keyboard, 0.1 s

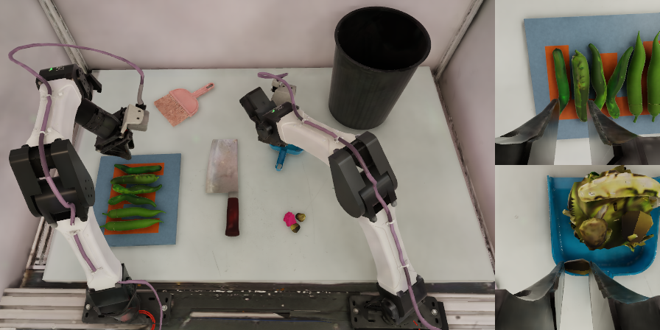R 61 912 631, 19 76 62, 96 1 -30, 23. L -308 819 531, 57 82 -2, -1 -1 -100, 26. Camera 968, -2 86 51, 100 2 0

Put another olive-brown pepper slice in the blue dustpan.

R> a1 x10
